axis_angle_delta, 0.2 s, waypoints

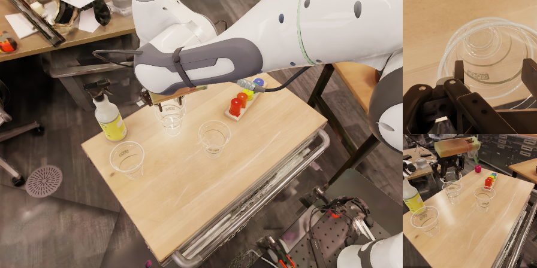R 653 144 143, 1 -3 -100, 26 96 -2, 56. Camera 209 385 768, 42 -34 -84, -62 -78 0

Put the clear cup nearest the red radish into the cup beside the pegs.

position: 0.6 -0.1 -2.0; rotation: 0.08 0.43 -0.90 0.2
